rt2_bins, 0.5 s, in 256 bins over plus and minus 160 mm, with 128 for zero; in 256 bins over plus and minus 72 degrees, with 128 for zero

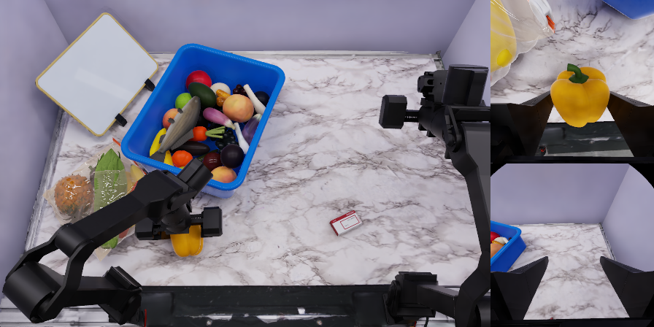R 354 -314 281, 78 -3 -63, -4 -100 0, 86. L 155 178 47, 1 -6 -100, 4 -100 6, 68. Camera -165 41 948, 49 0 -87, 1 -100 0

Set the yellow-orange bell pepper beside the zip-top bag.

0 128 128 128 128 128 128 0 128 128 127 129 128 128 1
